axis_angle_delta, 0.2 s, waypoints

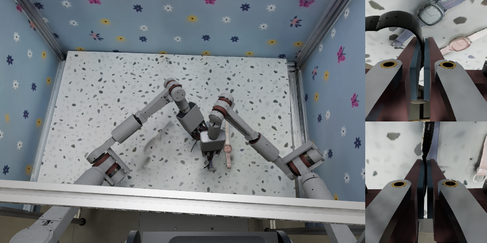R 362 -54 83, -14 -1 -99, 12 -99 0, 2. L 427 -39 82, -39 -42 -82, 74 -67 0, 3. Camera 77 55 1212, 36 0 -93, -1 -100 0

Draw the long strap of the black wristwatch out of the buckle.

right position: 0.4 -0.6 0.0; rotation: -0.01 -0.01 1.00 18.3; gripper: 0.0
left position: -0.2 1.3 0.1; rotation: 0.42 -0.03 -0.91 0.3; gripper: 0.0
